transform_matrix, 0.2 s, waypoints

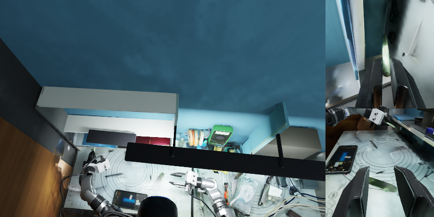R 231 -39 96, 9 99 -13, 100 -9 -1, 29. L 326 353 60, 87 17 -46, -45 -9 -89, 8. Camera 30 1 1137, 47 3 -88, 8 -100 1
right matrix: 0.017 0.996 0.092 0.231 0.125 -0.094 0.988 -0.039 0.992 -0.005 -0.126 0.096; gripper: 0.029
left matrix: 0.196 -0.446 0.873 0.326 -0.981 -0.094 0.172 0.353 0.005 -0.890 -0.456 0.060; gripper: 0.008

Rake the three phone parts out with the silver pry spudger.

right matrix: 0.016 0.996 0.092 0.231 0.123 -0.094 0.988 -0.039 0.992 -0.004 -0.124 0.096; gripper: 0.030
left matrix: 0.161 -0.463 0.872 0.302 -0.987 -0.071 0.144 0.352 -0.005 -0.883 -0.468 0.055; gripper: 0.000
